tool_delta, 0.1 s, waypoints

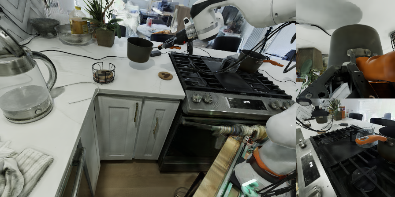R 122 295 888, -77 60 21, -27 -1 -96, 29. Camera 472, 9 62 78, 99 -15 0

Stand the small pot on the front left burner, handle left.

R525537454525502517471
